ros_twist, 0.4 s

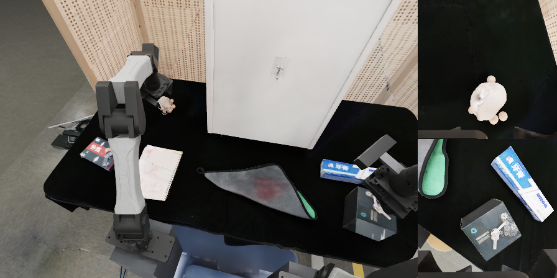R 215 -369 188, 29 -1 -96, 76 -61 24, 41. L 512 378 96, 37 23 -90, 91 -28 31, 72. Camera -114 -3 725, 59 18 -78, 28 -96 -1

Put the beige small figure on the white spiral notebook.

right_twist: {linear: {x: 0.000, y: 0.000, z: 0.000}, angular: {x: 0.00, y: 0.00, z: 0.00}}
right_gripper: {position: 0.043}
left_twist: {linear: {x: 0.000, y: 0.000, z: 0.001}, angular: {x: 0.00, y: 0.00, z: 0.00}}
left_gripper: {position: 0.073}
